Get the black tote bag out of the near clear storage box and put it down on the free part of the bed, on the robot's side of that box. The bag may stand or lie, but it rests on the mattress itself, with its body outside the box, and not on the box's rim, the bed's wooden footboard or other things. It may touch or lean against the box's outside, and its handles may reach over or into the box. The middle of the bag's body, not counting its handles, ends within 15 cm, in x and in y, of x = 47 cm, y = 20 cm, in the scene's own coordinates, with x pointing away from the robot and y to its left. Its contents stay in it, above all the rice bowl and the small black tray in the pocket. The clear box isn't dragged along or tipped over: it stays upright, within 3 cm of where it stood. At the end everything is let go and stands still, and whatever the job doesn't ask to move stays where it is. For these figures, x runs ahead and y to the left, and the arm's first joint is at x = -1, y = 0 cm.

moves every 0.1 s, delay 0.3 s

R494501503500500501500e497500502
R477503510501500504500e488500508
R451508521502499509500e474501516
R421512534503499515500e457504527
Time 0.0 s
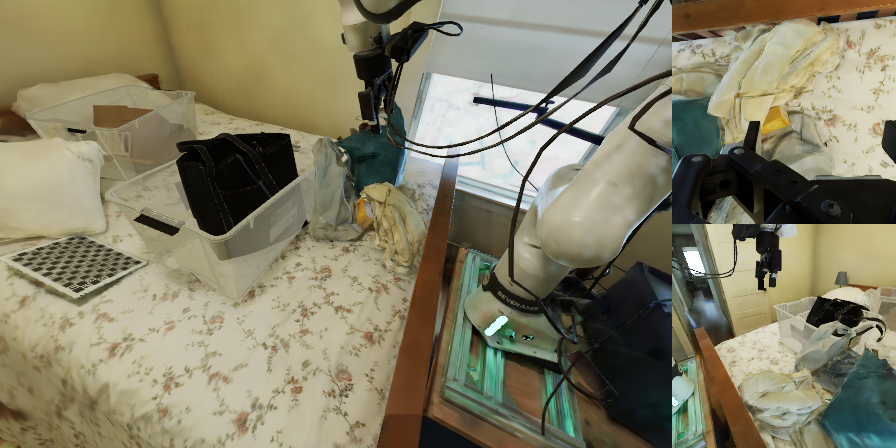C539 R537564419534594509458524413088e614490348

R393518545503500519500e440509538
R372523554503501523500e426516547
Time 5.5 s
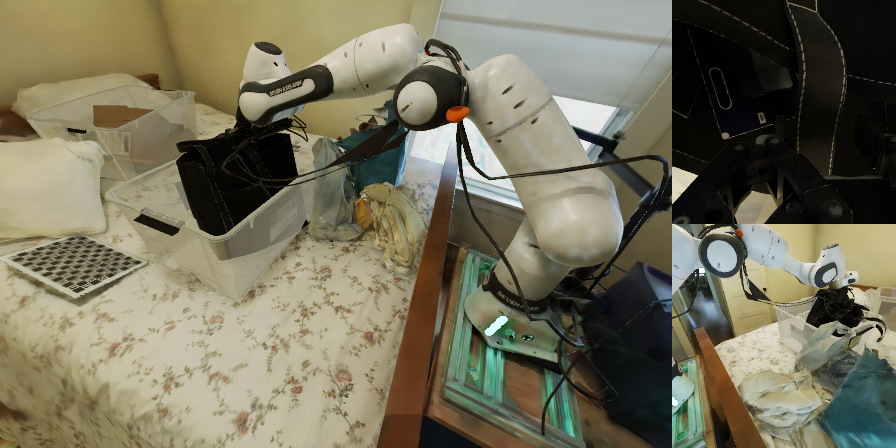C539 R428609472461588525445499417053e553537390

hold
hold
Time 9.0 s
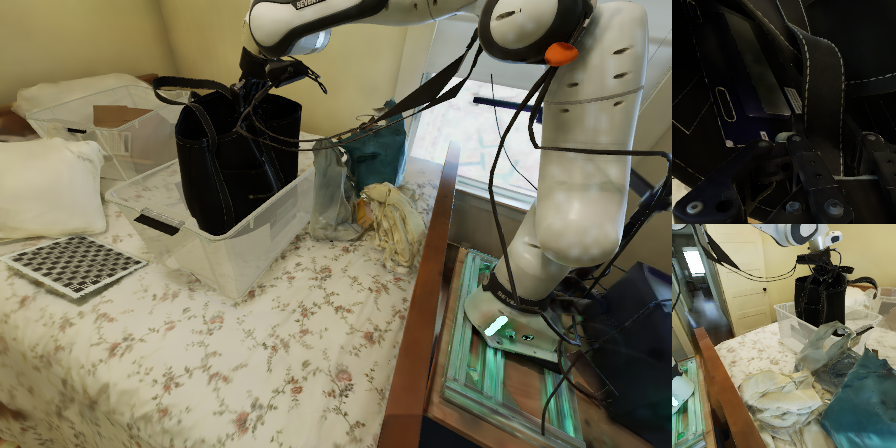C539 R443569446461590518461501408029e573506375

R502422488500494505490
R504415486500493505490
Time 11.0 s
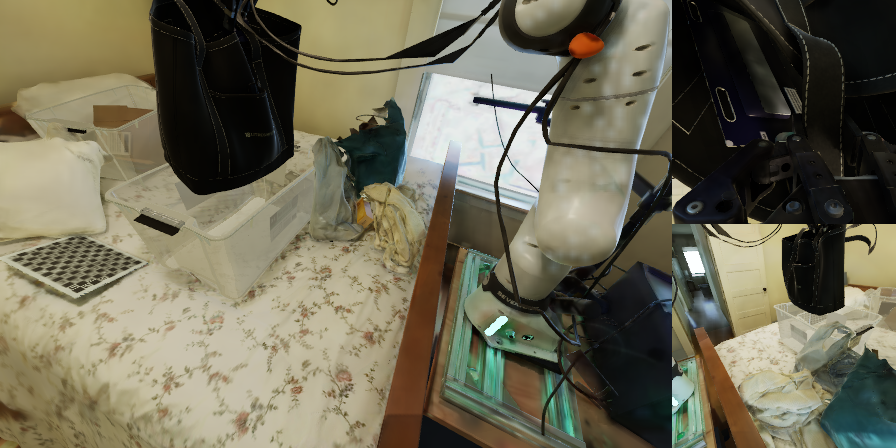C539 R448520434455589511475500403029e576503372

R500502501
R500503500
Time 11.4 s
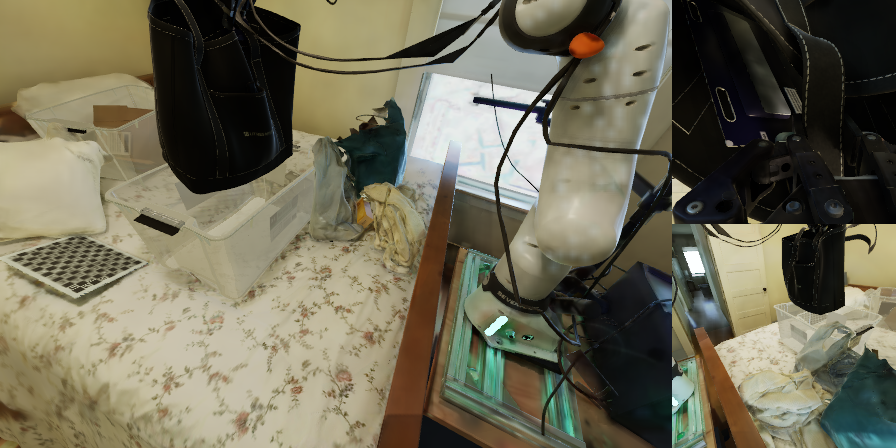C539 R447520434455588511476500403029e576503372

hold
hold
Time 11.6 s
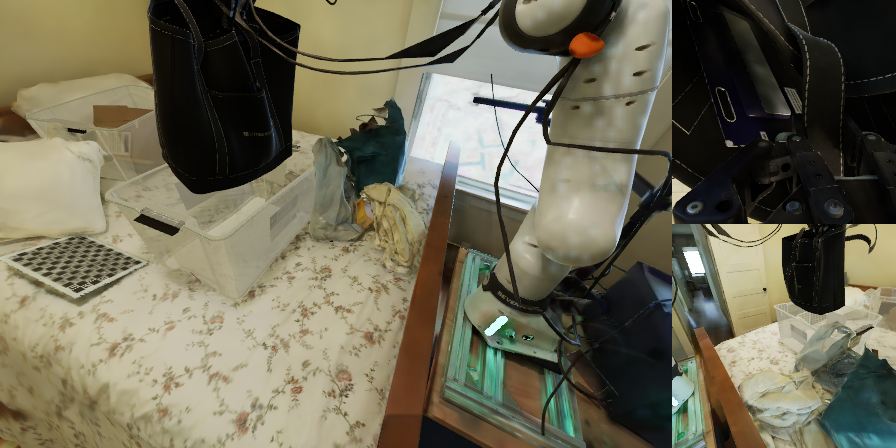C539 R447520434455588511476500403029e576503372

hold
hold
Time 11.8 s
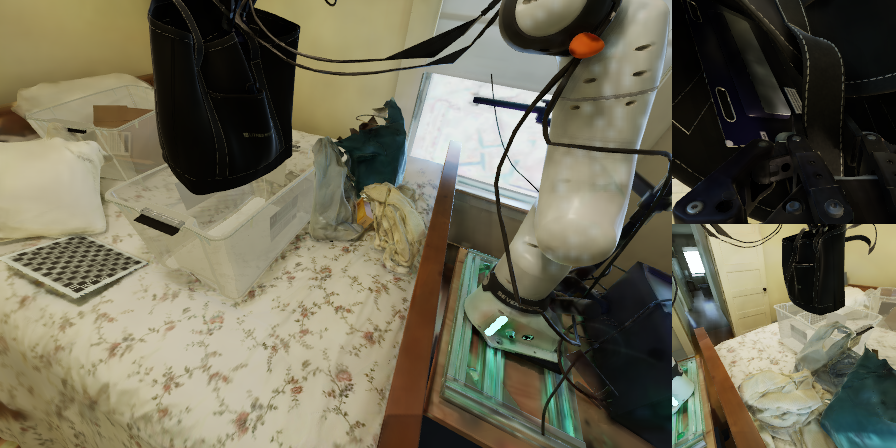C539 R447521434455588511476500403029e576503372

R507499491500499500490
R513499483
R521499471500498500490
R528500461500497500490
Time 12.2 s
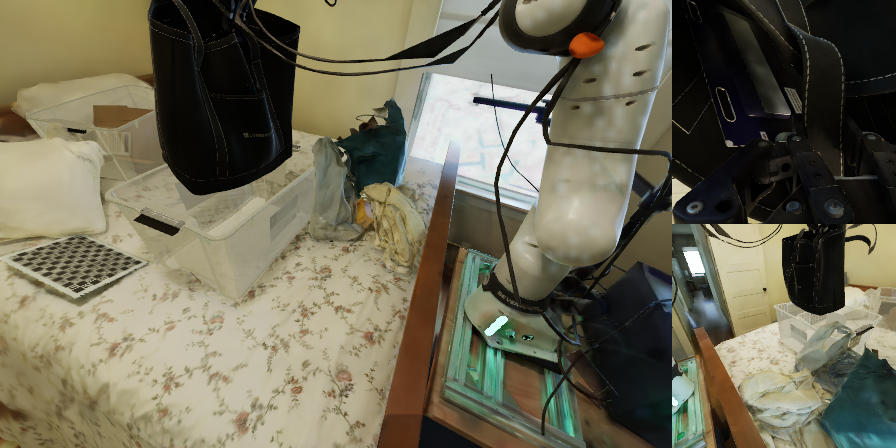C539 R447521434455588511476500403029e577503372

R532500457500496499490
R535502455500496499490
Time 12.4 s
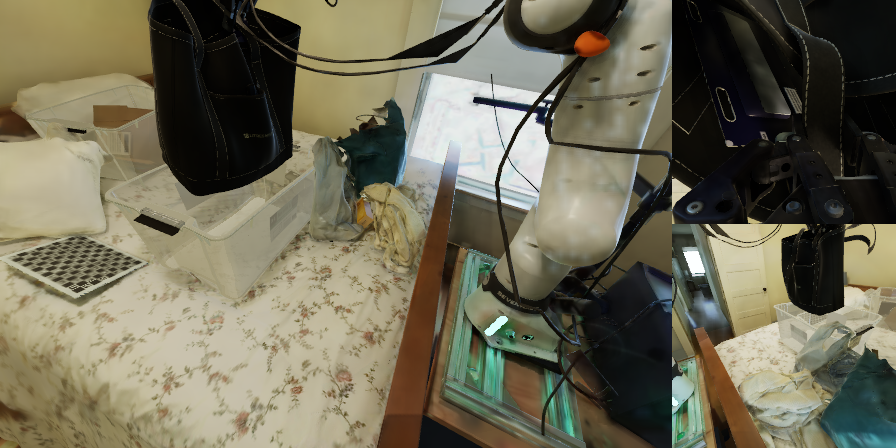C539 R448521433454588511476500403029e578502371

R537503455501495499490
R536504456501495500490
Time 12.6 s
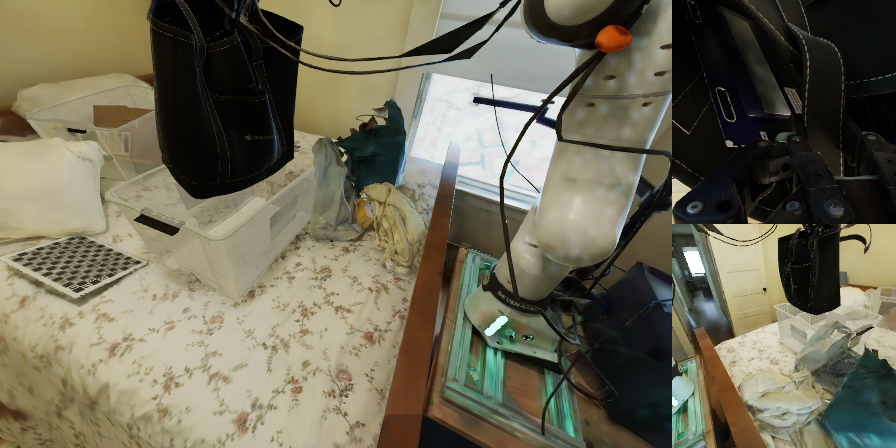C539 R450520428454588510477499403029e583499367

R529504466501496500490
R529503465501496500490
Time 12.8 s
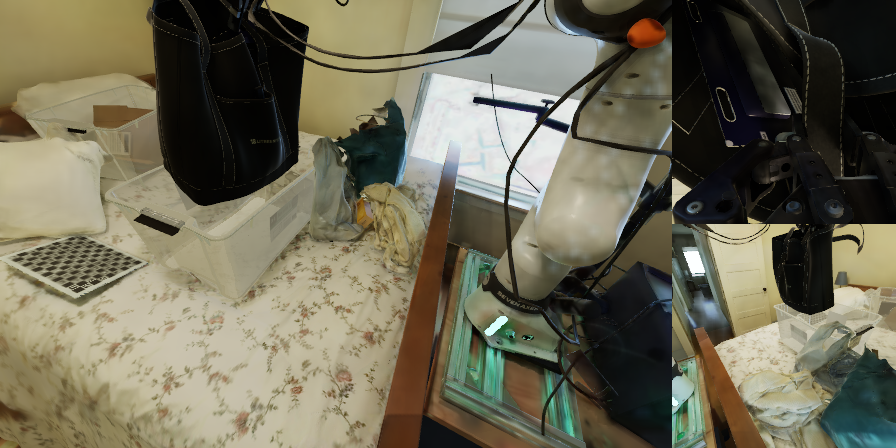C539 R455520421454588509478499402029e588496363

R529503464501496500490
R530502461501495500490
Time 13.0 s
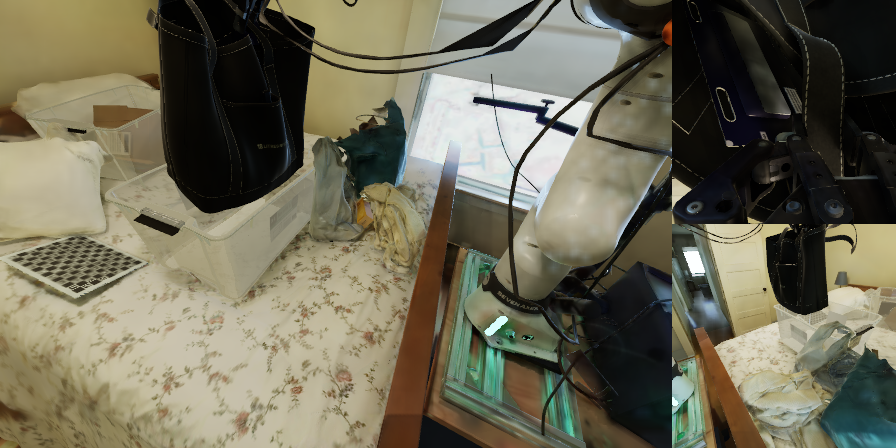C539 R459520415454588509479499402029e594494359

R525501467501496500490
R526501466501495500490
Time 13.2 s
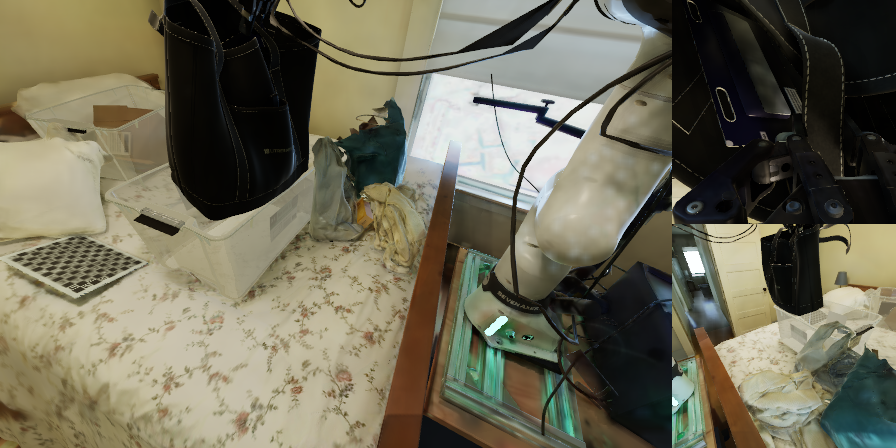C539 R463520411454589508480499402029e598492355

R527501465501495501490
R529501462501495501490
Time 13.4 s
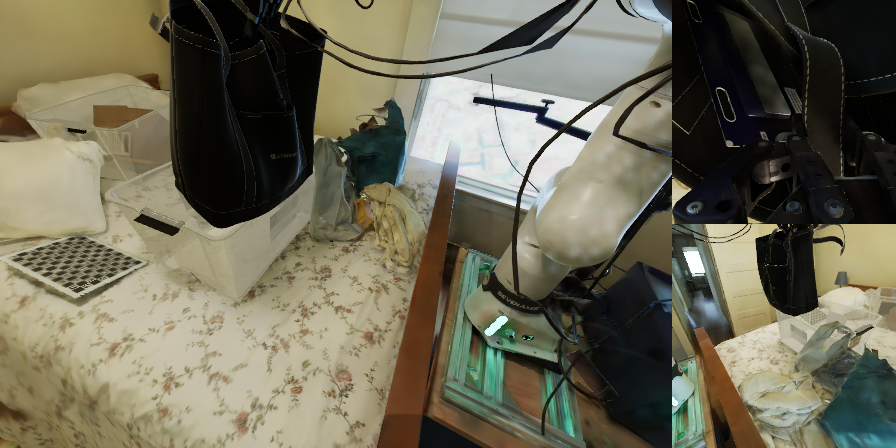C539 R466520405454589507482499402029e603491352

R524501469501496501490
R525502467501496501490
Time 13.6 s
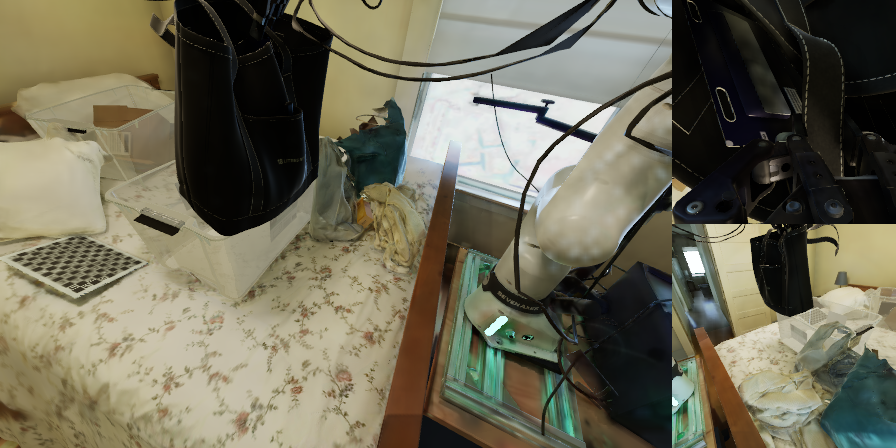C539 R470520400455589507483499401029e607491348

R525504466501495501490
R527506463501495501490
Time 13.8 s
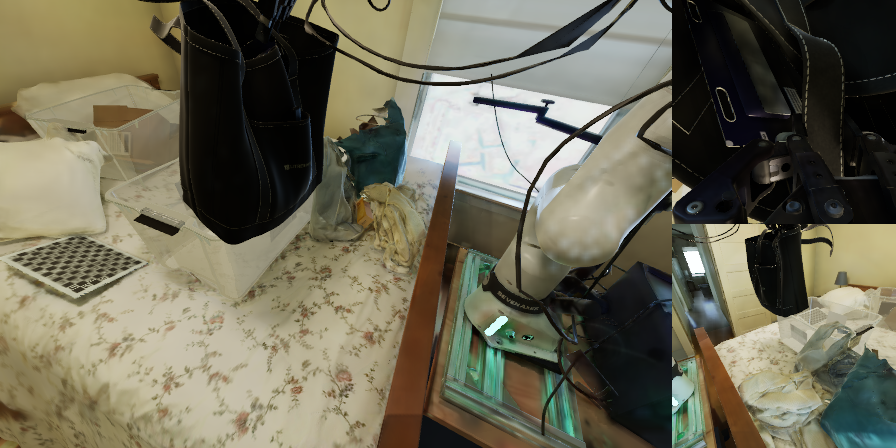C539 R475521394454589506485499401029e613491345

R522505470501496501490
R523508469501496501490
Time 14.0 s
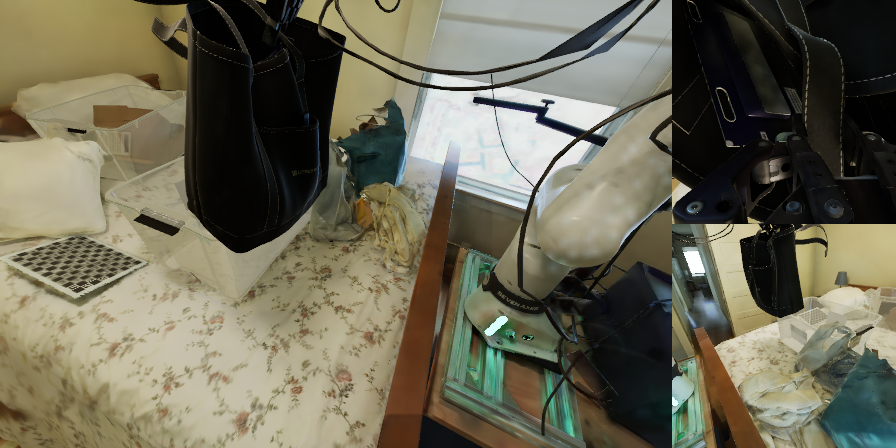C539 R477521390454589506486499401029e616491342

R523511468501496501490
R525514465500495501490
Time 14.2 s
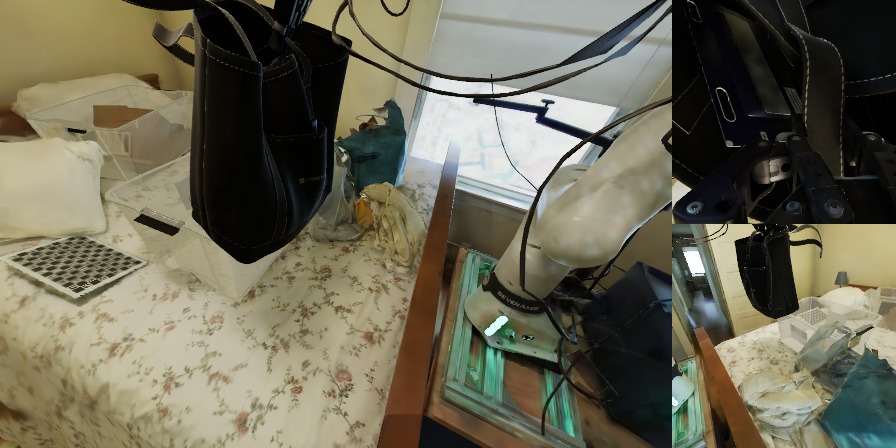C539 R481523384454589505488499401029e621491339

R520511471500496501490
R521514471501496501490
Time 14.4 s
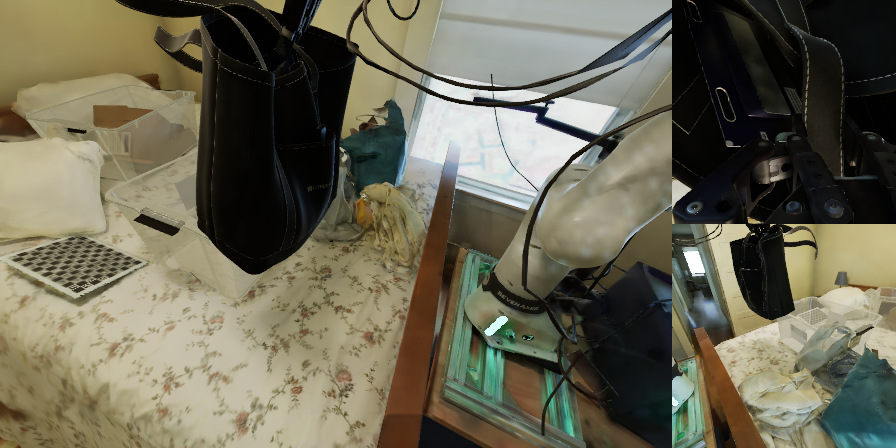C539 R484524381454589505489499401029e624492337

R521516472501496501490
R522521469501496501490
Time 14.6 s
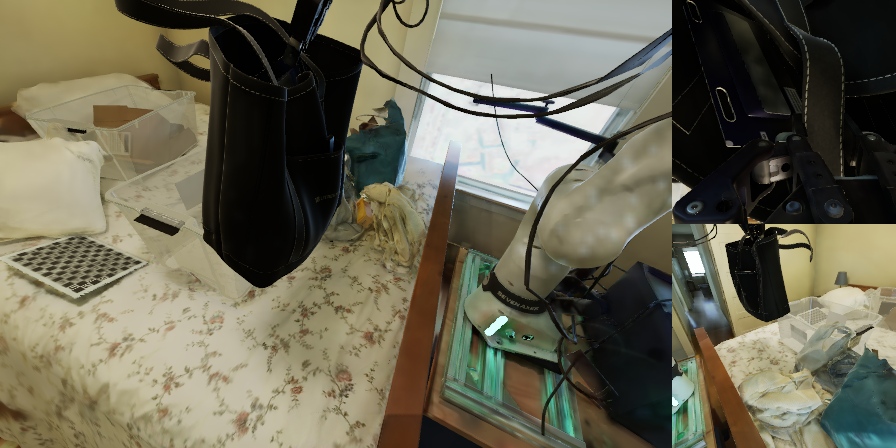C539 R488527374455589503491499400029e629493334

R518516474500496501490
R517519474501496502490
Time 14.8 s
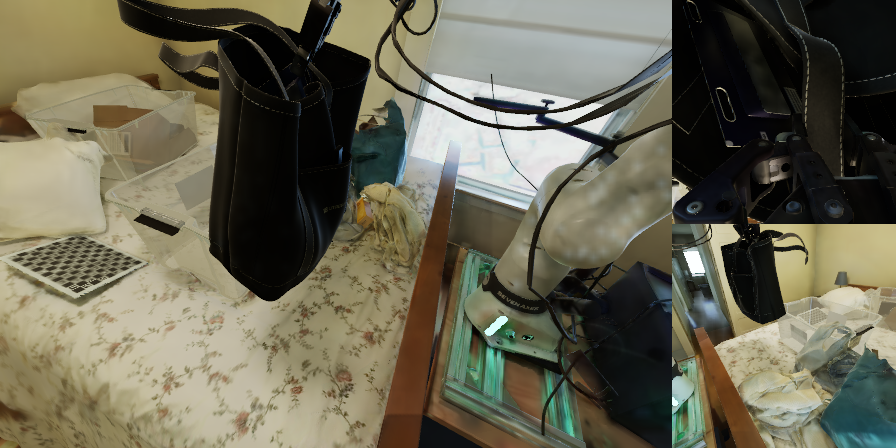C539 R490529372455589503491499400029e632494332

R517522475501496502490
R518527473501496502490
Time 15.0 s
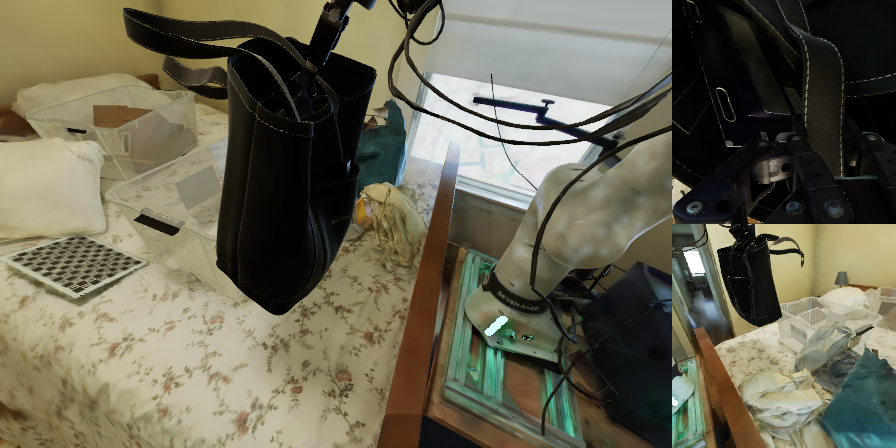C539 R493533367455589502493499400029e636496331

R515522478500497501490
R515524479500497501490
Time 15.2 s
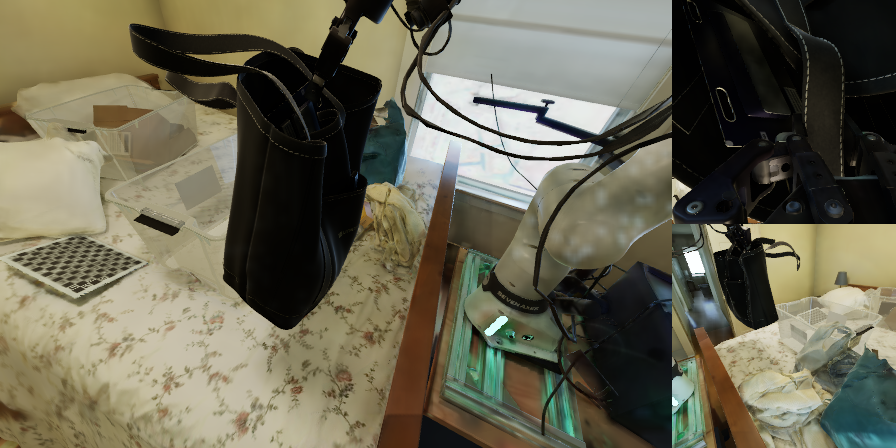C539 R496537363455589502494499400029e641498329

R514526480500497502490
R513530478501497502490
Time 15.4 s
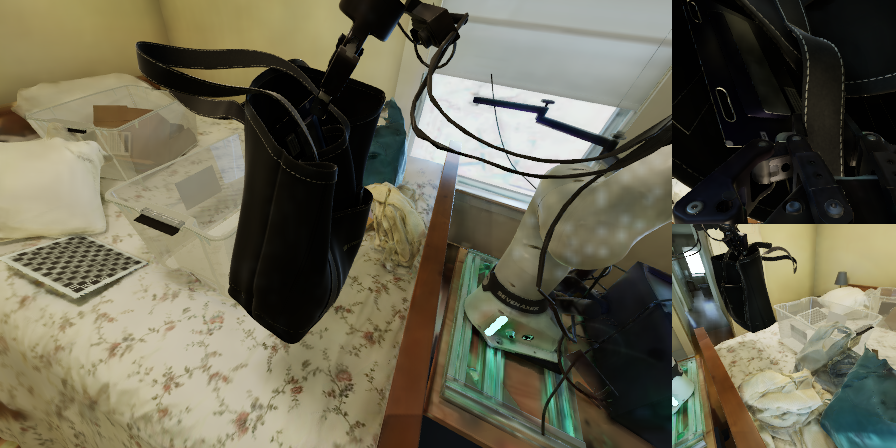C539 R499542359455589501495499400029e644499327

R511524481501497502490
R511526481501497501490
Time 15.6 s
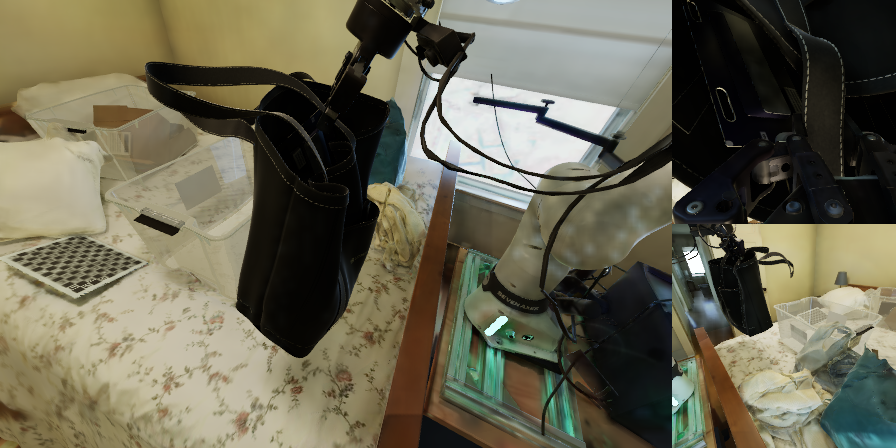C539 R501545357455589501496499400029e646500327

R511527481500497502490
R511531479500497502490
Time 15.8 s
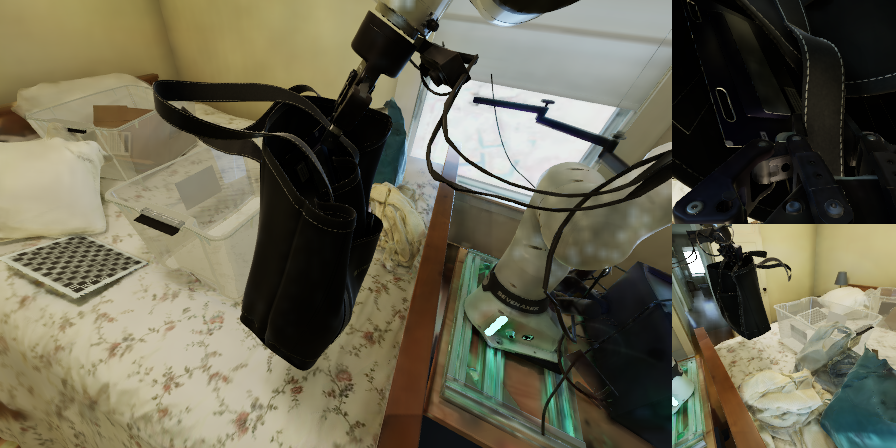C539 R503551354455589501497499400029e649502326

R509525482500497502490
R510526482500497501490
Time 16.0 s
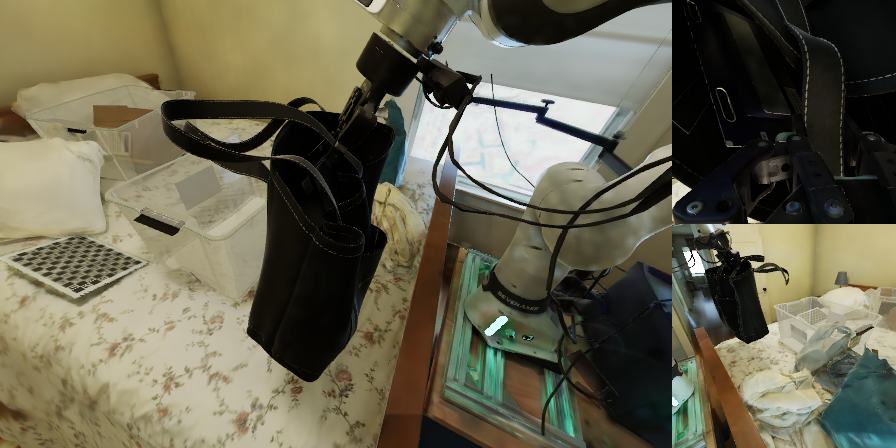C539 R505557352455589500498499400029e652504325

R510527481
R510531479500497501490
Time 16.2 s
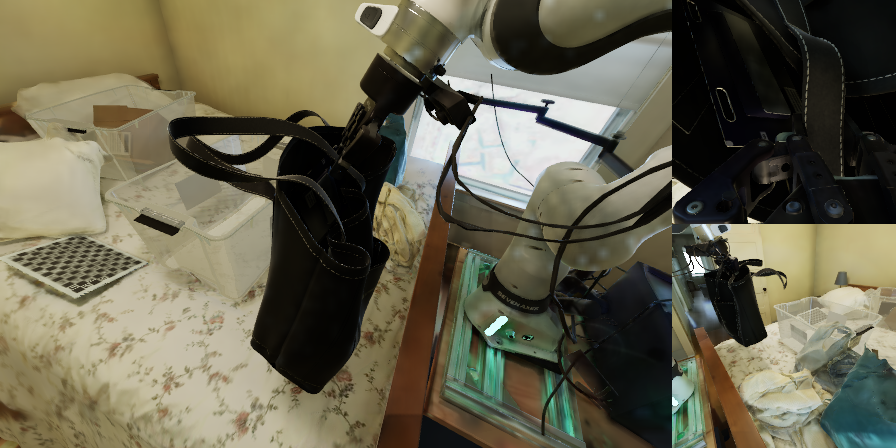C539 R506561350454589500498499400029e653505325

R508524481
R505526481
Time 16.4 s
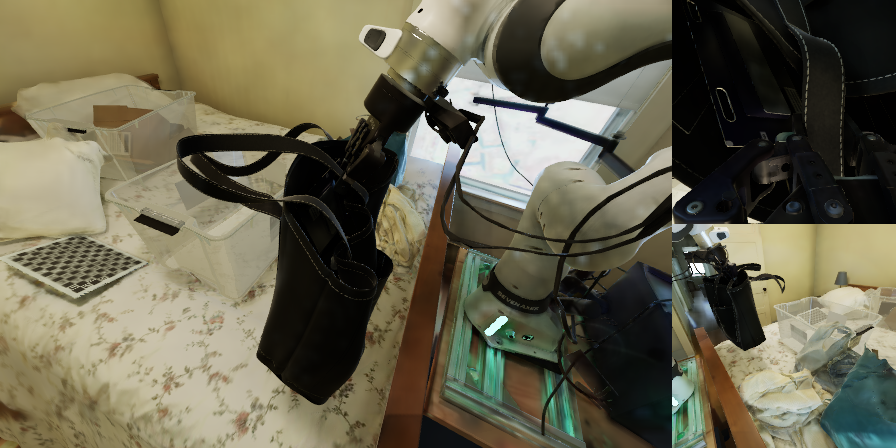C539 R508566348455589500499499400029e655506326

R501528480500498500490
R499531479499498499490
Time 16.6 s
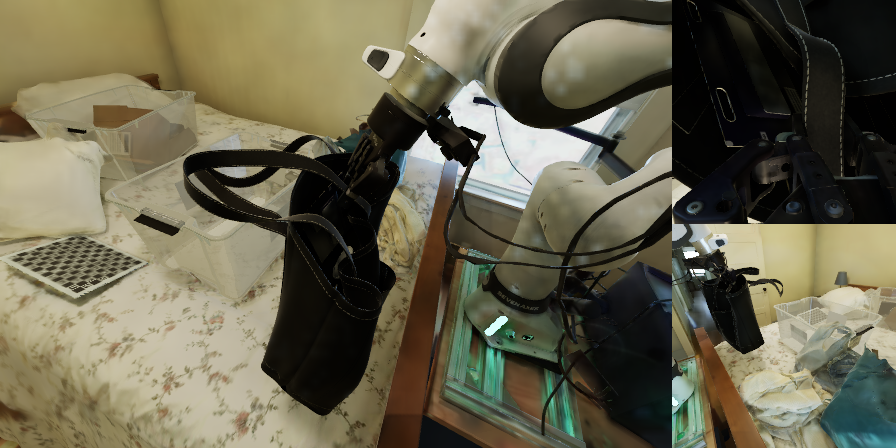C539 R510572345455589499500499400029e657506326

R486532482499497494490
R472530485498497491490
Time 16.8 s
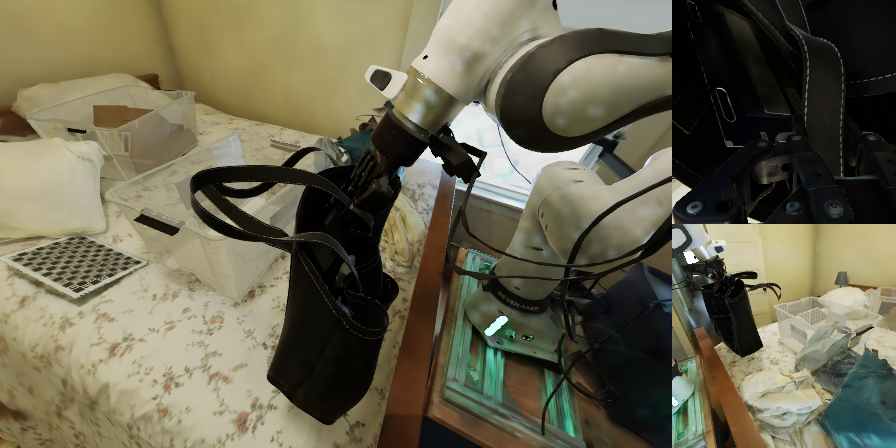C539 R511578343455589499501500400029e658507326

R468521489497497491490
R457516492497498489490
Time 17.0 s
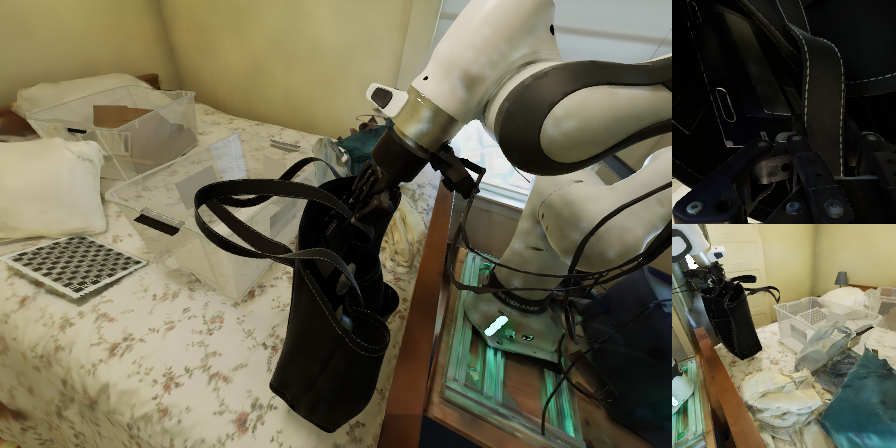C539 R512583341456590499502500400029e656506327

R448512496497498487490
R442511499497497485490
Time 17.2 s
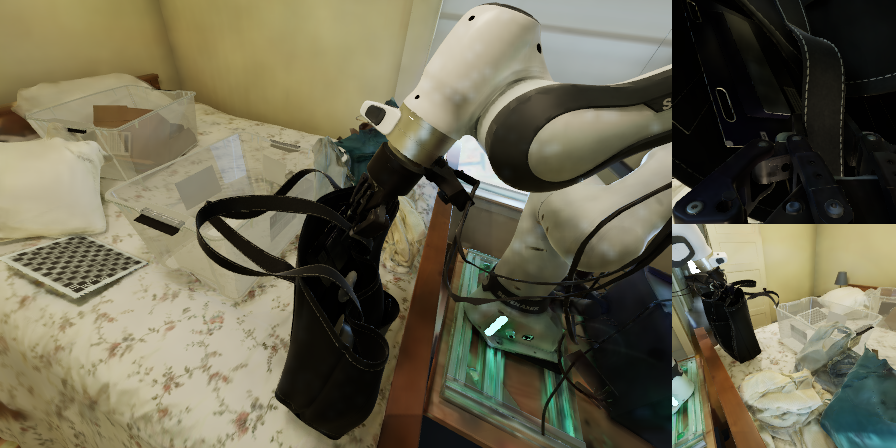C539 R510588340459591498503500400029e652503328

R439513500497497484490
R441517500497497482490
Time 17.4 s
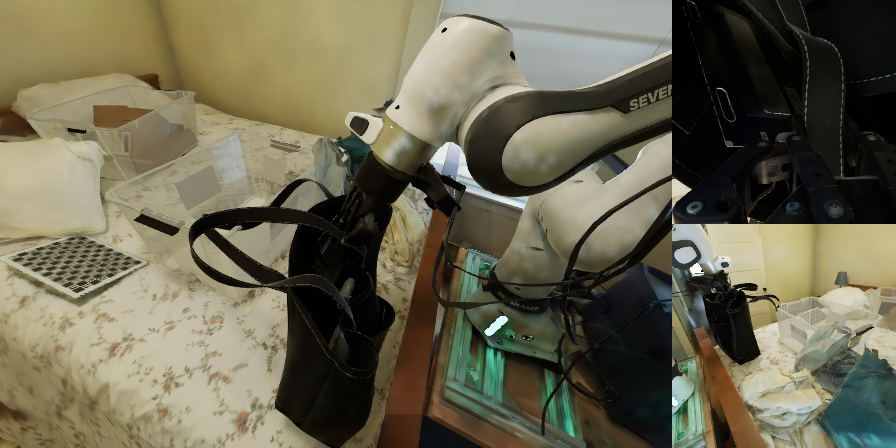C539 R506591339463593497503498400029e643498330

R445520499496497481490
R459515497497498485490
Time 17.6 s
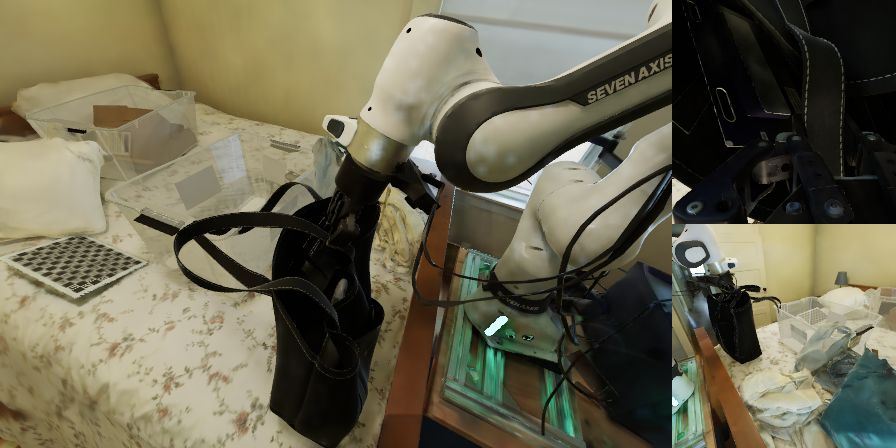C539 R499593340468595496504497400029e632495332

R464514497497498485490
R469514496498498486490
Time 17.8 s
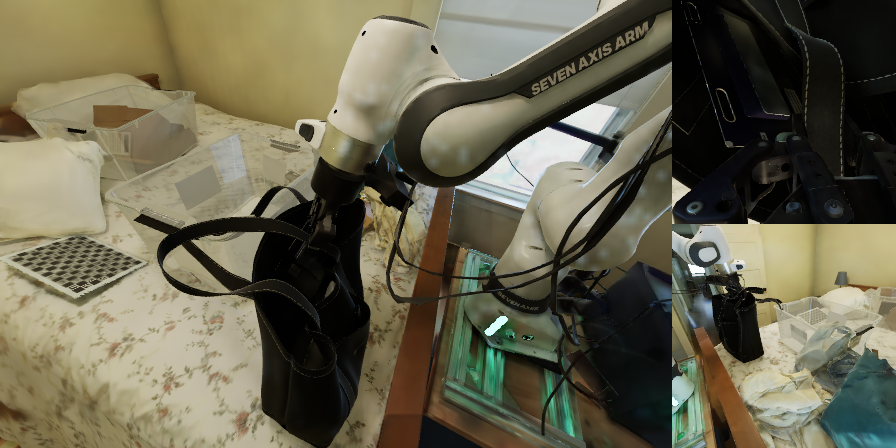C539 R494595341473596495504496400029e624492334

R473513495498498486490
R480510496498498489490
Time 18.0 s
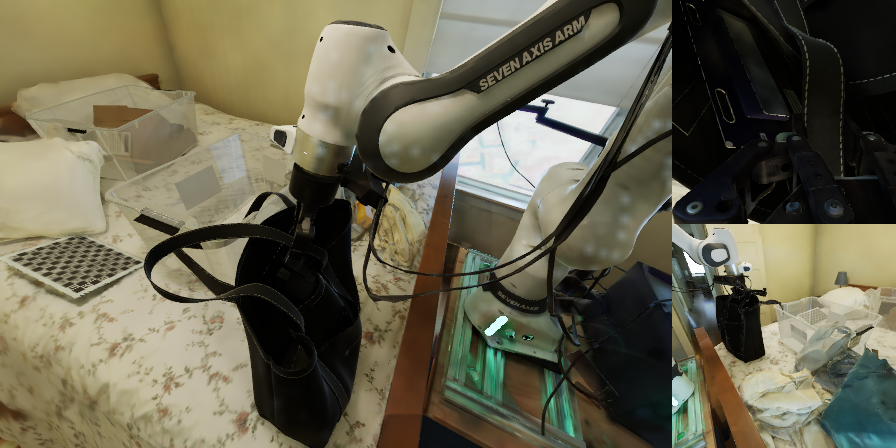C539 R488598341478597494505495400029e613491338

R482510497498498489490
R485509497499499490490
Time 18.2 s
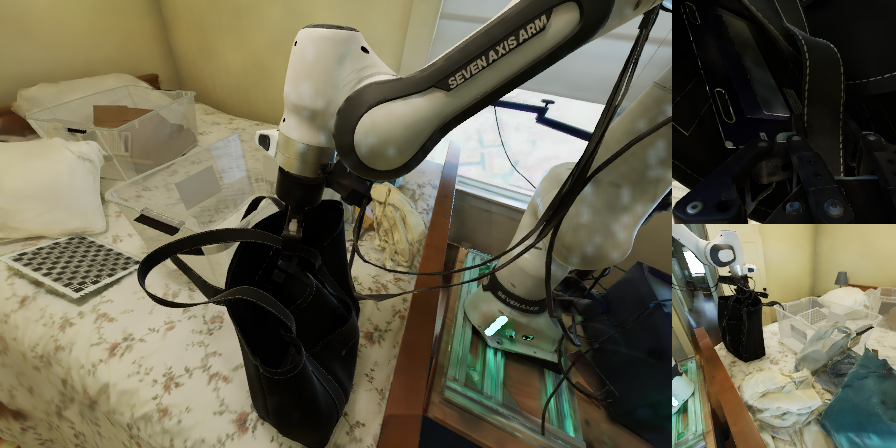C539 R484600341484598493505494400029e605491342

R487508497500499490490
R488508497500499490490
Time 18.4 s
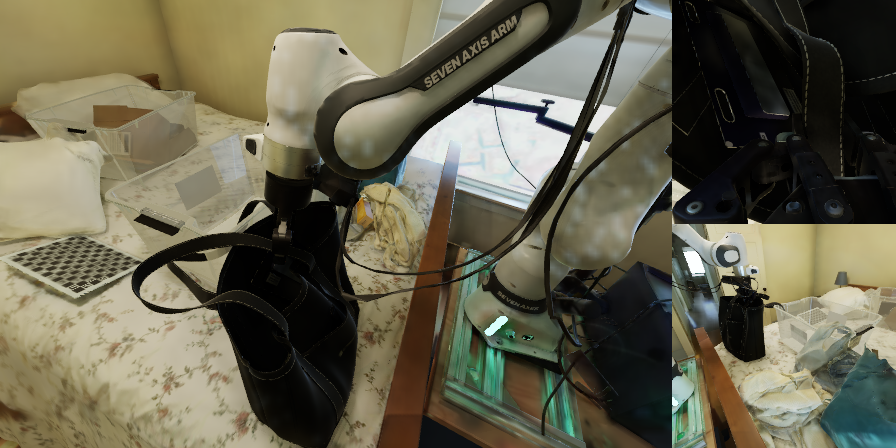C539 R481601341486599491506492400029e601492344

R489508497499499491490
R490508498499499491490
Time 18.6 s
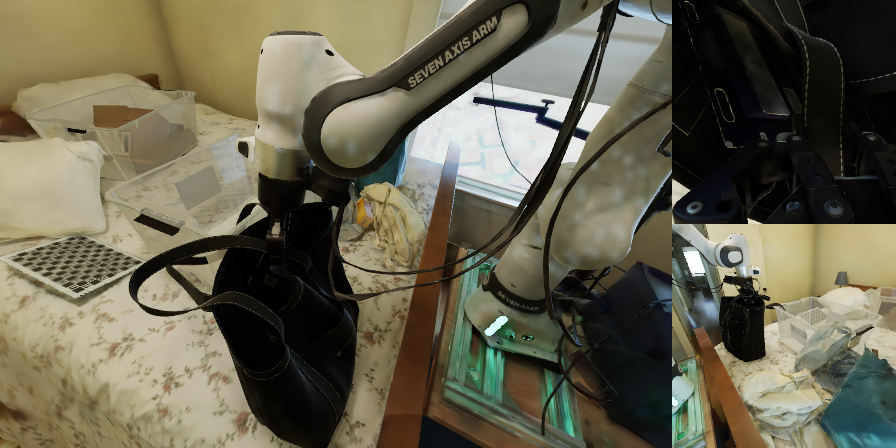C539 R480602341488599491506492400029e598492345

R491508498499499491490
R493507498500499492490
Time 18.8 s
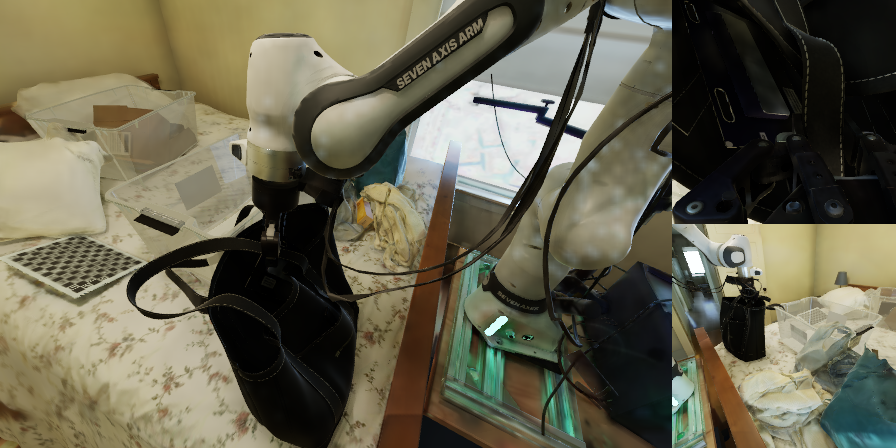C539 R478603341491599491506491401029e595493347

R495506497500499492490
R498505497500499493490
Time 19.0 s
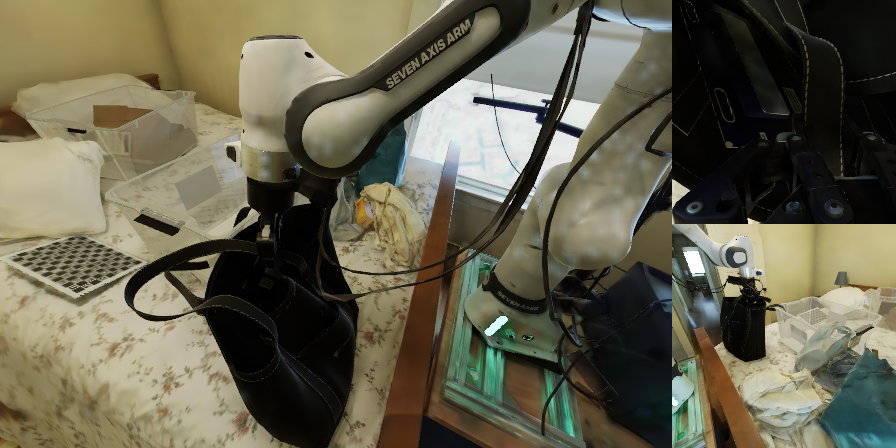C539 R477604341492599490506491401029e593493348

R500504497500499494490
R501503497501499494490
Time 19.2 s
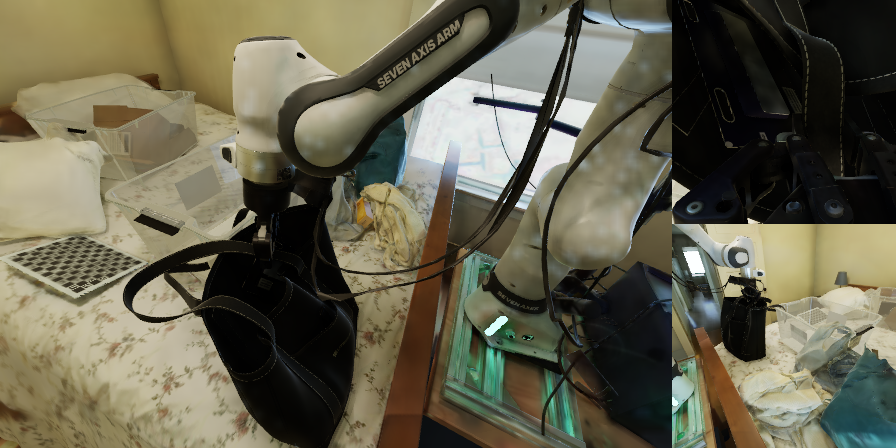C539 R476604341493599490506490401029e591494349

R501503498501499494490
R501503498501499495490
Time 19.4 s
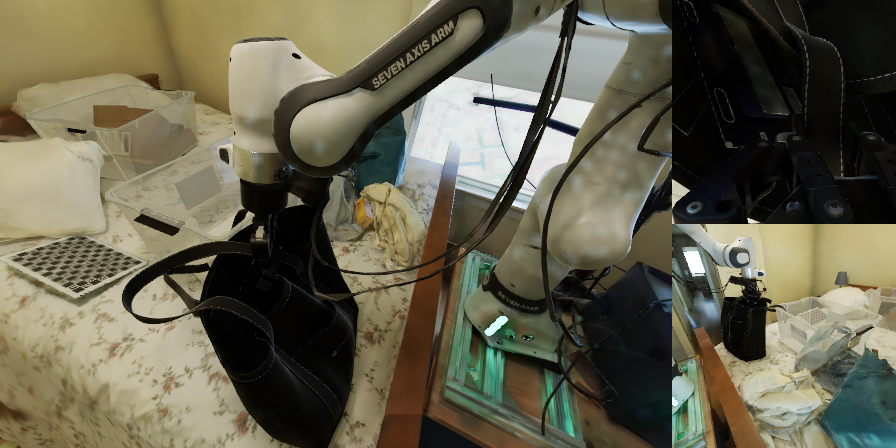C539 R475604341494599490506490401029e590494349

R502503499500499496490
R502503500
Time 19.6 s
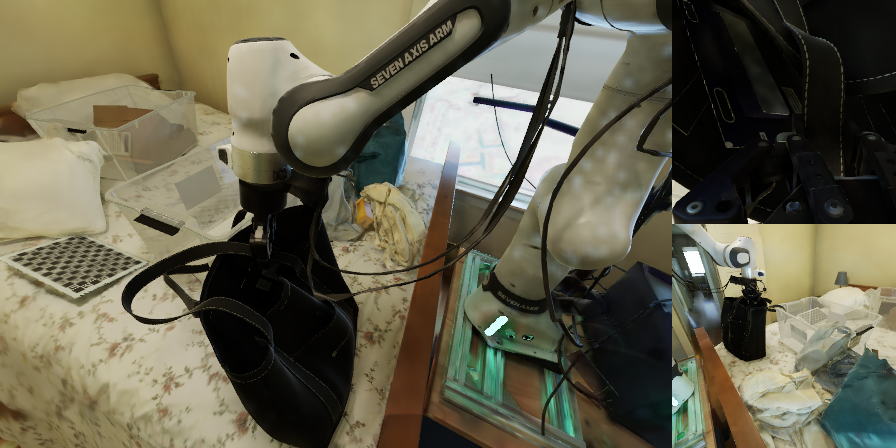C539 R475605341495599490506490401029e589494350

R503502501
R504502501
